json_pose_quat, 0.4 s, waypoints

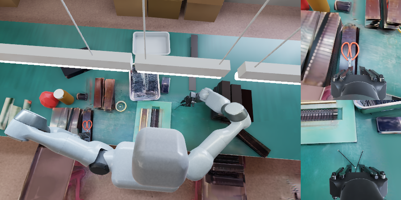R 487 -249 11, 1 42 -91, 100 -2 0, 24. L 164 477 103, 34 8 -94, 23 -97 0, 21. Camera 32 -9 1386, 32 2 -95, 8 -100 1
{"right": {"position": [0.487, -0.249, 0.011], "rotation": [0.152, -0.697, -0.683, -0.154], "gripper": 0.024}, "left": {"position": [0.164, 0.477, 0.103], "rotation": [0.022, -0.978, -0.112, -0.176], "gripper": 0.021}}

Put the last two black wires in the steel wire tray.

{"right": {"position": [0.485, -0.248, 0.008], "rotation": [0.151, -0.697, -0.684, -0.155], "gripper": 0.000}, "left": {"position": [0.164, 0.476, 0.103], "gripper": 0.022}}
